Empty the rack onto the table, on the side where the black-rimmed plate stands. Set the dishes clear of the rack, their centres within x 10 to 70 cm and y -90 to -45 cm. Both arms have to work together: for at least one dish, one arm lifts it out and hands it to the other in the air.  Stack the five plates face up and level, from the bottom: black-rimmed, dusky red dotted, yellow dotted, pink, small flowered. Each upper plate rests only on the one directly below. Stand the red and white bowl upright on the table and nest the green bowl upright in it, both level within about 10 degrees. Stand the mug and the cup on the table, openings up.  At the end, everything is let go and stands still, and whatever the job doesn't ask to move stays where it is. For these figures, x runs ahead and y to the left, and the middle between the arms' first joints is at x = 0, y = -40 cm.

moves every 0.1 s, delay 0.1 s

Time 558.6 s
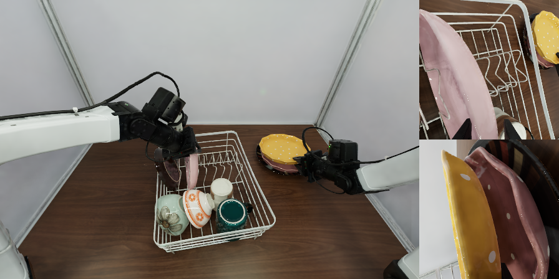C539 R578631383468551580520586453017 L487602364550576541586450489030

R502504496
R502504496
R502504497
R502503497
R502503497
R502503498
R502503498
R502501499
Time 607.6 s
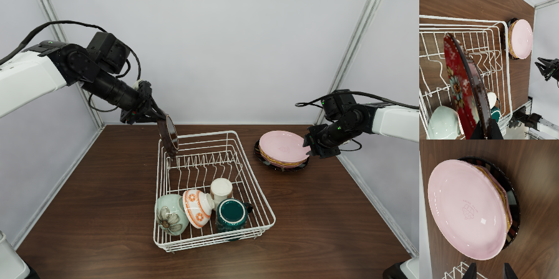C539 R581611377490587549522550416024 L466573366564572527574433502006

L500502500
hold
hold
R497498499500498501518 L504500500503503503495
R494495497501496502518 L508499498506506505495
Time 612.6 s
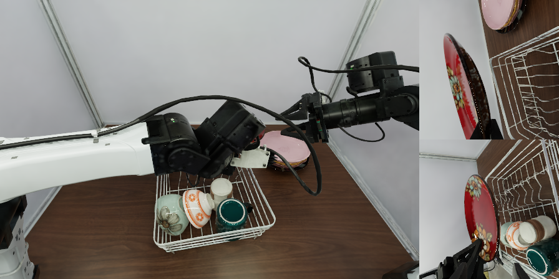C539 R541569353418547534546588487041 L511579348528552581482586452006

R494502500 L491490506507493502495
R495502499 L493491505506494501495
R495502498 L494493504504496501495
R497500497 L496495503503497500495
R498500497 L498497502
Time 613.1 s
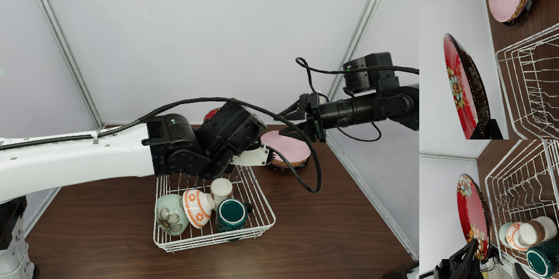C539 R540569354418547533546588488041 L509577349523547585482588456006

R499501498 L499498501
R500502498
R500502499
R500502500
R501502500
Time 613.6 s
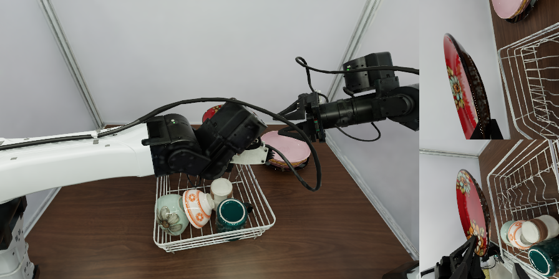C539 R539569353417546531545589488041 L508576349522546586483589457006

R501502500
R501502500
R501502500
R501502500
R501502500
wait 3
R495502504499498500516
R490503509499495500516
R481506514500493500511
R476502515502492500500
R478491511506492501500
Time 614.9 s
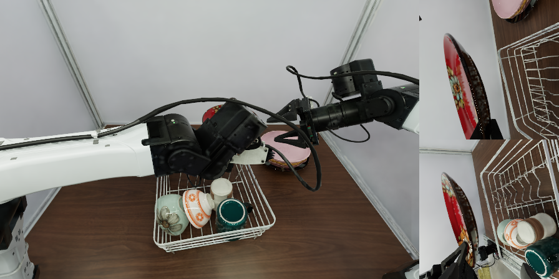C539 R537575356417550526546587483057 L508576349522546586483589457006

R478484509509494502500
R481482508510496503500
R481484507509497503500
R483485508508499503500
R486487509507500502500
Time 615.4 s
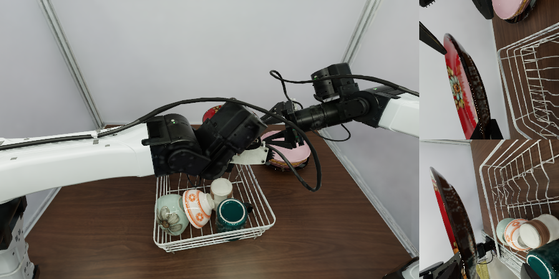C539 R530578357415549521547587486057 L508576349522546586483589457006

R488488509507501502500
R489490510506502501500
R490491510506502501500
R491493510505502500500
R494492509505502500500
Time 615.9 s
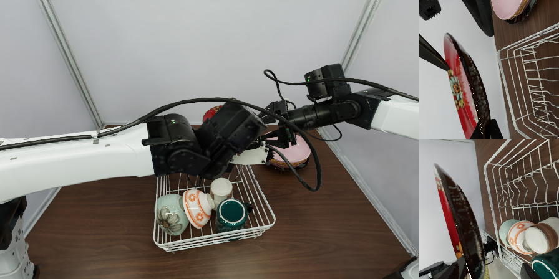C539 R526578358414547520546588489057 L509576349522546586483589457006

R496491508505502500500
R497489507505503500500
R498489507505502500500
R498489507505502500500
R498489507505502500500
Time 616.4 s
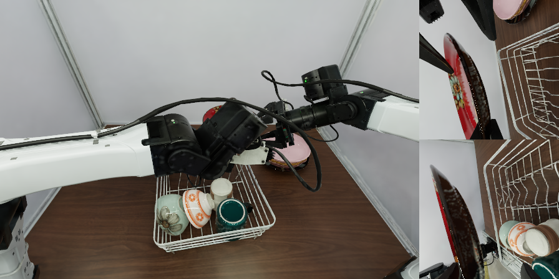C539 R525578358414547520546588489057 L509576349522546586483589457006

R498489506505502500500
R498489505504501501500
R499492504503501501500
R500495502
hold
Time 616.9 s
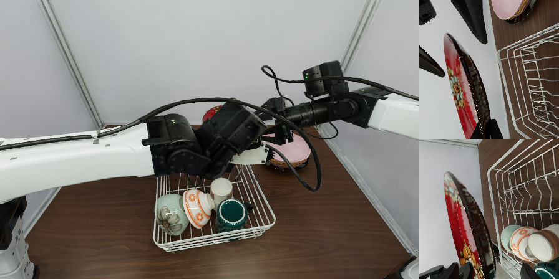C539 R524576360415546524546589492057 L509576349522546586483589457006

hold
hold
R500500499500500500460
R500499499500500500460
R500500499500500500460
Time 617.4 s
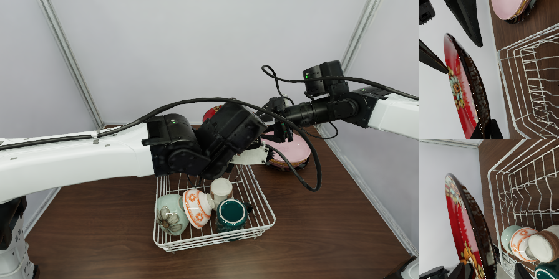C539 R524576360415546524546589492032 L509576349522546586483589457006

R500500499500500500480
R500500499500500500487
R500499499500499500492
R500499499500499500492
R500499499500499500492
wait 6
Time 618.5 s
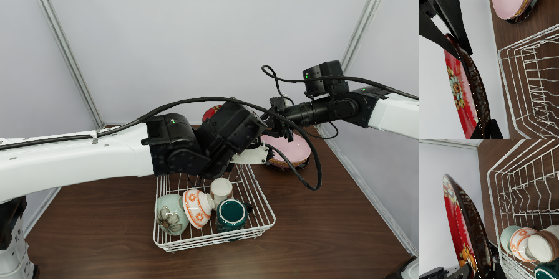C539 R525576360415547524546588491008 L508576349522546586484589457006

hold
hold
R499497499501499501492 L500502500500500501540
R499494499 L500502500500500501540
R499491500503499502492 L498498492500500501540
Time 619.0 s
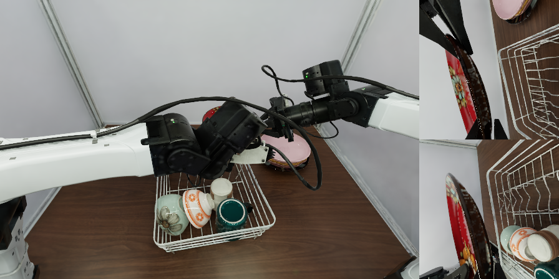C539 R525576360415548524547588490008 L509576349522546586484589457027

R498486501505499504493 L496496484500500501512
R497484502506499504493 L492491472500500501508
R497484502506499504493 L487488464
R497484502506499504493 L488490463496498497500
R497484502506499504493 L491494464492497494500
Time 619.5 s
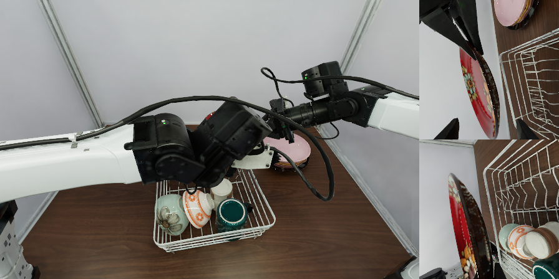C539 R525577360416549523548587489008 L509571341527544586485590458054

R501487505506501504493 L497502473488495489500
R505490508505504504493 L502508479485494486500
R511495511504507503493 L505515483482493485500
R515502512502509502493 L508520484480494484500
R522509515500513500493 L511526483479493485500
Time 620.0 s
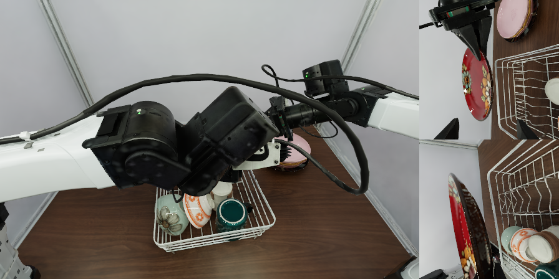C539 R525576361415546525546589491008 L509564332533547582505586449054

R528515517499516499493 L513534483477493487500
R531519518498519498493 L513538483476492488500
R533520520498520498493 L513541484476491489500
R535521521498521498493 L512544484476489490500
R536521523499522498493 L511545484476488491500
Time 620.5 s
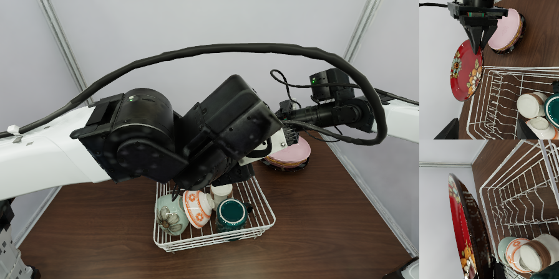C539 R532581366420549536545587481008 L512565327539555574530569434054

R537522523499522498493 L509546485475486492500
R537521522499522498493 L507547486475485493500
R537520522499523498493 L504548487476484494500
R538519522499523497493 L503549488476483495500
R539520521499523497493 L501550489476481496500
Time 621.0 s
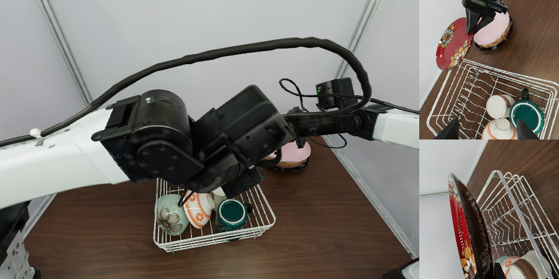C539 R543589373431553549542585467008 L515571323539564566551545426054

R540520521499523497493 L500550489477480497500
R541523520499523497493 L498552490477479498500
R541525519499523497493 L495553490477479500500
R541526519499523497493 L495553491478478500500
R542527519498524497493 L493552491478477501500
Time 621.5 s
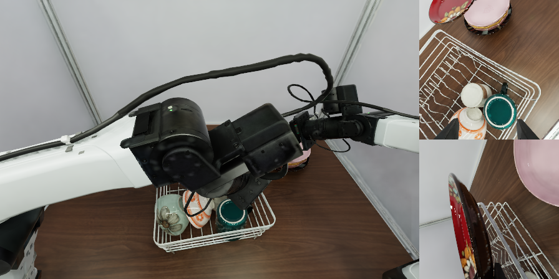C539 R554596379444557560537582456008 L516579320534574558570521432054

R542527520498524497493 L492553491479476502500
R543530520497524497493 L491552491479475503500
R543533519497524497493 L489552491480475504500
R544535517496524496493 L487552491480474505500
R543535516496523496493 L485552492481474506500
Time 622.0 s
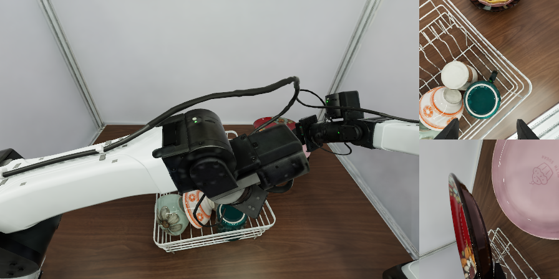C539 R565602385459560569528580447008 L516588317527583550586503449054

R540532514497522496493 L485548493483475506500
R535529511498519497493 L485544495485479507500
R528529506499515497493 L486543498488483508500
R521527504500512498493 L488541500490487508500
R517526502500509498493 L489541502492490509500
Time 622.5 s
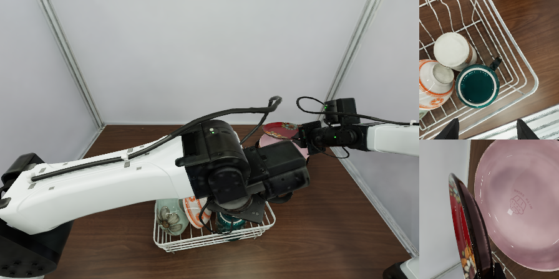C539 R573610389472564572521577440008 L514596315520588542595493470054

R515524501500508498493 L489542502493493510500
R515522501500507498493 L489544503494494511500
R515521501501507498493 L490543503494494510500
R515521500501507497493 L491541503494494509500
R515522500500507497493 L492541503494495509500
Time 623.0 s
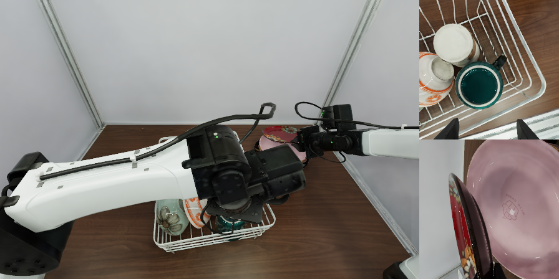C539 R574614390473564572519577439008 L514600315517590540597493476054

R515519499500507497493 L492538502495496509500
R514516500500507498493 L491535502495496509500
R514513499500507498493 L491533501496497509500
R514512499500507498493 L490531501496497510500
R514513498500507497493 L490531501496498510500
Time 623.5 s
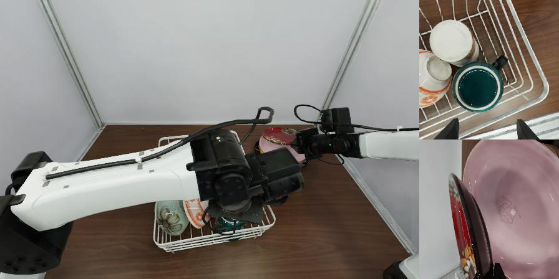C539 R574616390473564572519577439008 L514602316517590540597491478054

R514513498500507497493 L489530501496498510500
R513512498499506498493 L490528501496498510500
R510507499500505498493 L491521500497498508500
R506501501 L494510499498499505500
R501499501 L495500498
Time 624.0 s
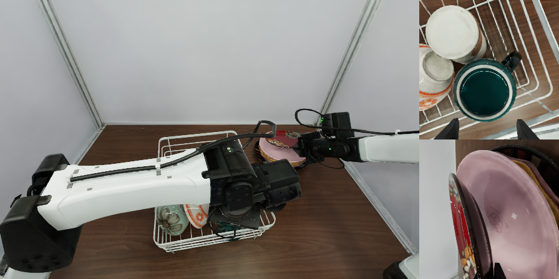C539 R577620389479565573517576438008 L512610316509593537598499481054

R499498500 L497495499
R498499500 L499495499
R497500499 L500495500
R497500499 L501495500
R498500499 L501495500
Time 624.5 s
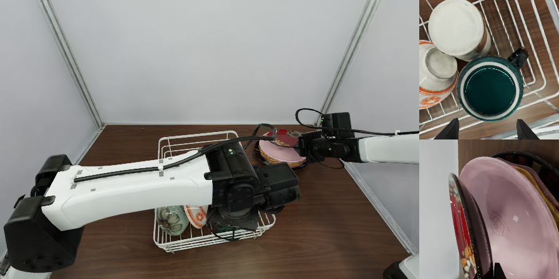C539 R578620390480564574517577438008 L511611316506593536598501481054

R498500499 L501495500
L501495500
R498500499 L501495500
L501495500
L501495500
L501495500
L501496500
L501496500
L501496500
L501497500
L501498500
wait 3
R500502500 L501500500500500499539
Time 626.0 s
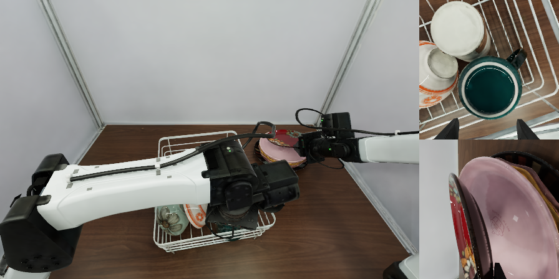C539 R578620390480564574517577438008 L511610316507593536598500481054

R499504500 L501500500500500499539
R499506500 L501500500500500499525
R499508501501500500493
R499511501 L500507503
R498510503503501500493 L500512506
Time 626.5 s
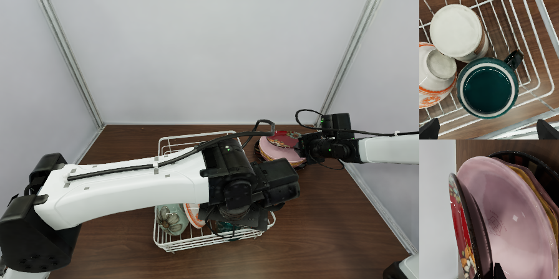C539 R578621389480565574517576438008 L512609316509593537598498481092

R497510504503501500493 L501517509
R497509505504501500493 L502520512
R496507506504501500493 L502523514
R497506506505501500493 L503524513
R497505506504501500493 L504522510
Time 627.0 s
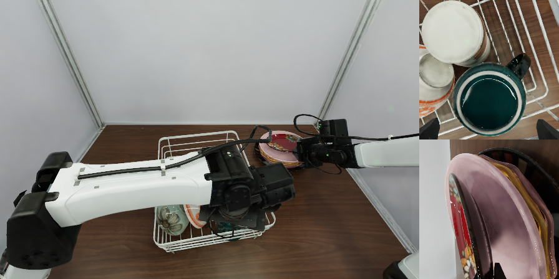C539 R578625389480564574517577438008 L512615319508593537598499482092

R498504505504501499493 L505518508
R498503505504501499493 L504517507
R498502505504501499493 L502518507
R498503504503501499493 L501518507
R498503504 L501517506
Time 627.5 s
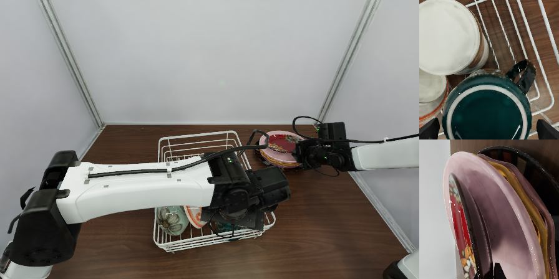C539 R577626389481563575517578439008 L513619321509592537598498482092

R498503504 L501517506
R498503503 L501517505
R498503503 L500516504498501502500
R498502503 L499515503498501503500
R499502503 L499514502498501503500
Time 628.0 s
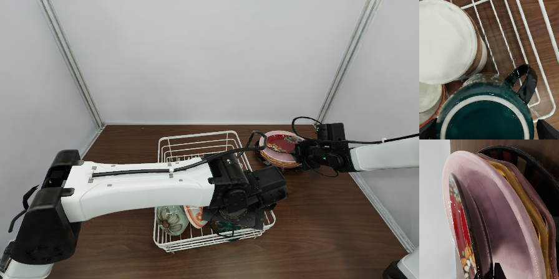C539 R577627390481563576517578440008 L513621322510592537598496482092

R499502503 L498514501498501503500
R499502503 L498514501499501504500
L498514502499501504500
L498513502499501503500
L498513501499501503500
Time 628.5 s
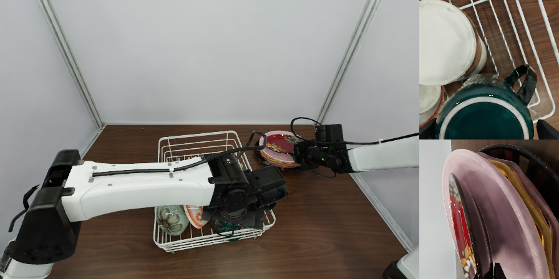C539 R577627390482562577517579441007 L513621323511592537598496481092

L498512501499501503500
L500509499
L500505499
hold
L500501498
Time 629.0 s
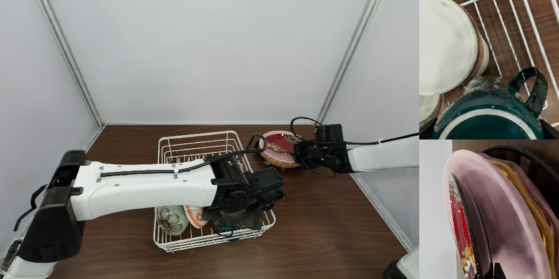C539 R577627391482561577517579441007 L513624324509593536598498481092

L500501498
L500501498
hold
R500500499497500500516 L500501499500500500460
R500501499494500499516 L500501499500500500460
R500502499490500498514 L500500500500500500460
R500502499486500496500 L500500500500500500460
R501499497481500495500 L499500500500500500460
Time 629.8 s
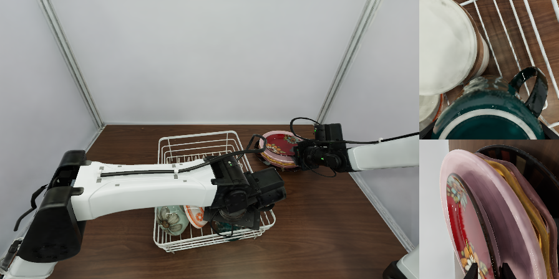C539 R577627390482564575517577439022 L513624323509593536598498481084

R502501492477500494500
R507492474479500494500 L503489502500500498490
R511482457482500495500 L507477505501500497490
R509470453488497495500 L510462506502500493490
R505454459496494495500 L512446507502500490490
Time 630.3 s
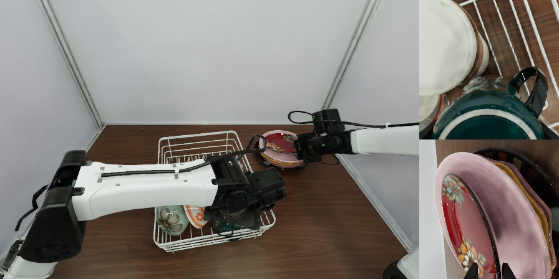C539 R577622388485575565519566428022 L513624324508593536598499480084

R498460465501489495500 L510432506502500485490
R493475467502485494500 L508423506503500482490
R492491472500486494500 L503433505503500484490
R489498469501483494500 L500425504503500482490
R491507474498487495500 L501428505504499482490
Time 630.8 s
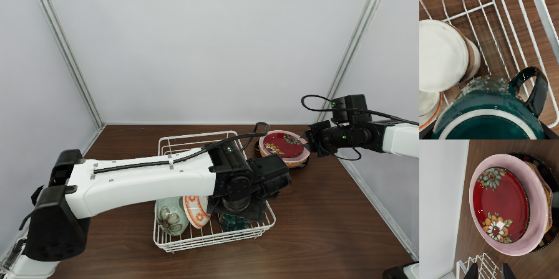C539 R577604381482567571527573438022 L516616324513593534598493479084

R489503473501484495500 L501418506504499479490
R490502480500487496500 L501427507505499481490
R492503482500489497500 L502433507505499483490
R489498479503486496500 L504430510504499479490
R486495474506482496500 L506424513504498475490
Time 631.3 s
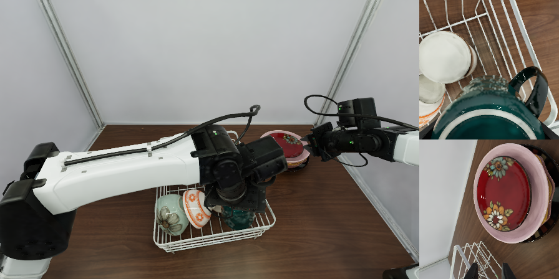C539 R575602376476564573536576446022 L515607324521592533597485479084

R487497475505484496500 L505428513504498476490
R486491475507482496500 L509426519504497471490
R484491475509480496500 L512430521504497468490
R482492470510477495500 L515437523502498466490
R481489467512476494500 L517438526502498463490
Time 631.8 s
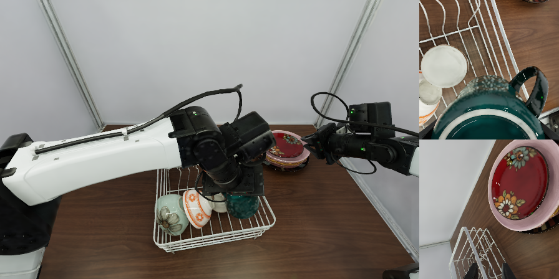C539 R571597370466555576546580463022 L515599327534589532594471482084

R480486468513476494500 L520436526502498461490
R479487469514475494500 L522433524502499459490
R483496476508480495500 L521432517504499464490
R483498475508480494500 L522431516503500464490
R483497474509480494500 L521431515503500463490
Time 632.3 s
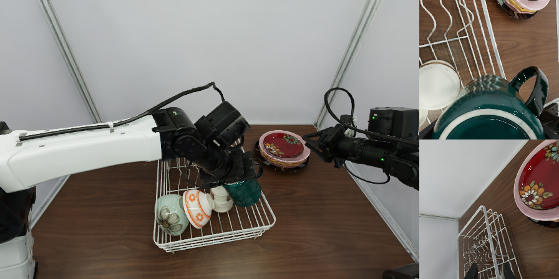C539 R566588362451541577555583490022 L517598335551582528586451487084

R482494469512478494500 L519433515502501461490
R481490466514477494500 L516432518501500460490
R485495474510481495500 L516429515503500464490
R489503482504486495500 L517425510506500468490
R492511489499491496500 L517424505508501473490
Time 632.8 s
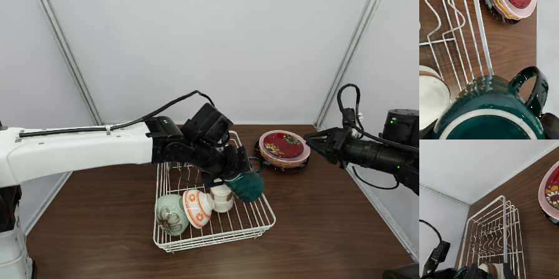C539 R562581354438530573558580516022 L518600339565572524575435493084

R495515492496494497500 L514426502508501476490
R496515493495495497500 L512429502508501478490
R492509486500490496500 L511431505506501474490
R489503478505486495500 L511434507504502469490
R486496472510482495500 L509444510502503468490
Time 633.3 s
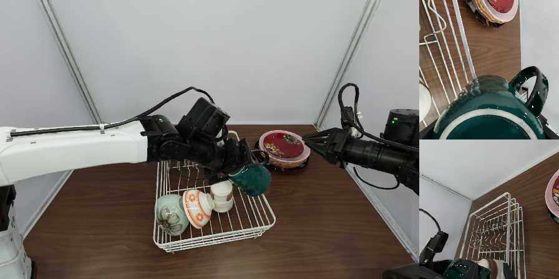C539 R560581353434529570559578523022 L521593339573563524567426492084

R486489469514480495500 L508459512500503469490
R485485468516479495500 L509466511499504470490
R485486469516480495500 L510463508499505469490
R485487468516480495500 L511454505500506467490
R485487468517480495500 L511447504501506466490
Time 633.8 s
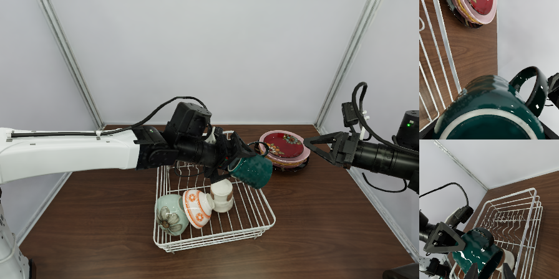C539 R555574343422520559554568549022 L521592342587546519547412498084

R486487468517479495500 L510444503502506465490
R485487468517479495500 L508444502503506466490
R485485468517479495500 L507444502503506466490
R486482467518479495500 L505445501504507467490
R484484475514483497500 L504450501504506471490
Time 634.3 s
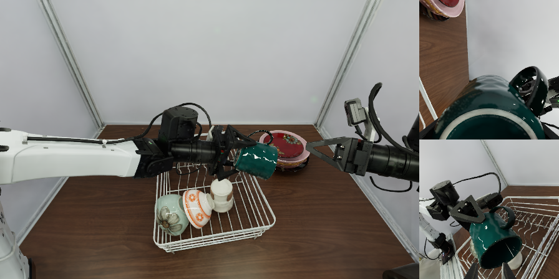C539 R551570334411514543543552574022 L523584343597520514520402502084

R484485482510487498500 L503460501505505477490
R484486489507492499500 L502471501504503482490
R487486495506495499500 L501477502504502486490
R489485498506497500500 L500481503504502487490
R491486502505499500500 L500482504504501489490
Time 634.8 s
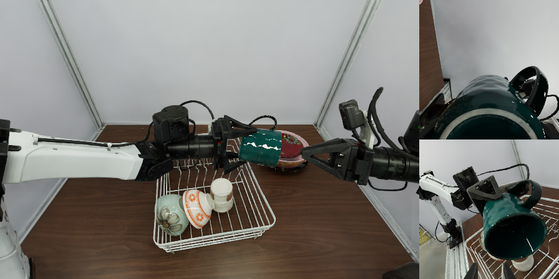C539 R545568327405512530532543585022 L524575342600501509501400501084

R492487504505500500500 L499483504504501489490
R493487504504501500500 L499484504503500490490
R495486504504502500500 L499486504504500491490
R498486504504502501500 L499489504504499493490
R500485504504503501500 L499491505504499494490
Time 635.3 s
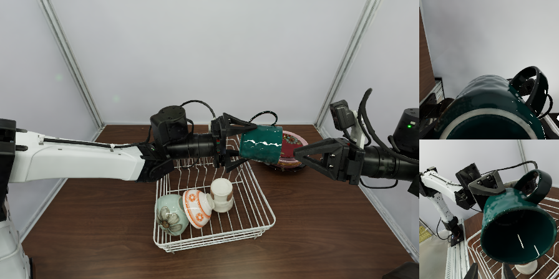C539 R542568327404512527530541586022 L524572342600495507495400502084

R501486504503503501500 L499492505503499494490
R501488504502503500500 L500492505503499494490
R501489503 L499492505503499495490
R501490503 L499492504503499496490
R500496502 L499492502503499497490
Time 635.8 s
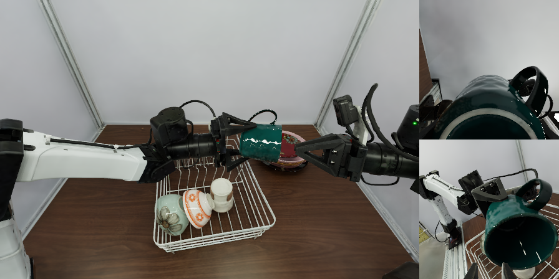C539 R542565328405510529530538587022 L524572343599492507492400501084

R500502501 L500493500
R500504500 L501496500
R500504500
hold
hold
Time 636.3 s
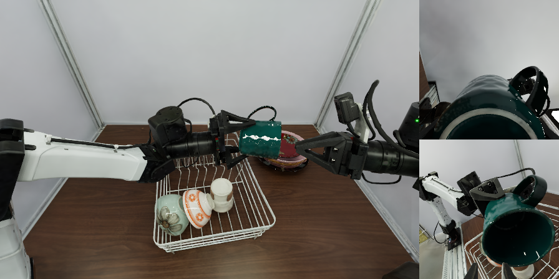C539 R542565328405511530532539587022 L524570343599489507489401498084

hold
hold
hold
R493498499500499500530
R486497499500499499530
R478497502500499499520
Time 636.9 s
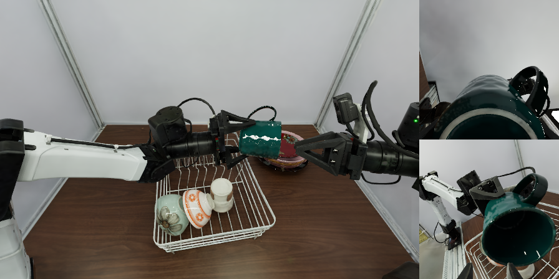C539 R541565328405512529531539587040 L524570343599489507489401498084

R477496506
R482498509
R486496510502503501500
R489492509503503503500
R489490508503503503500
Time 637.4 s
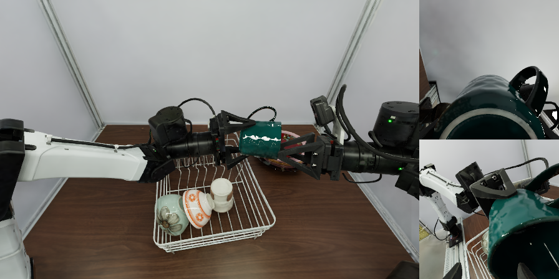C539 R533568328405516526530540587051 L524570343599489507490401499084

R490490507503502503500
R490490506502502503500
R491489506502502504500
R491490506502502504500
R493490505502502504500
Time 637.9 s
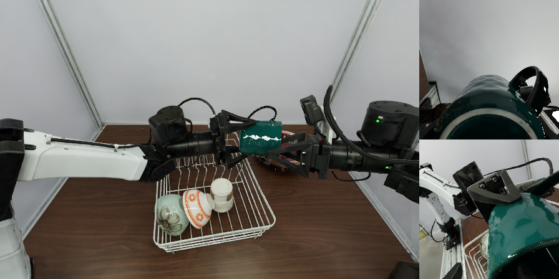C539 R528568329405516527531538587051 L524570343599489507490401498084

R495490505502502504500
R498489504501501503500
R499489503501501503500
R500490502501501503500
R500492501501501503500
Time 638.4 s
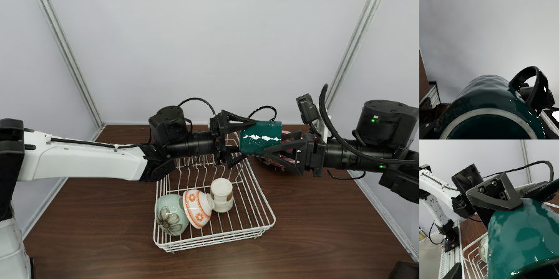C539 R527567330405515527531538587051 L524570343599489507490401498084

R500493501501501503500
R500493501
R500494500
R500497500
hold
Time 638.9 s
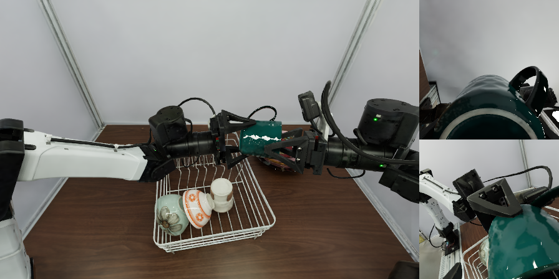C539 R527566331405513528531538587051 L524570343599489507490401498084

hold
hold
R501501499499500500460
R501501499499500499460
R501501499499500499461
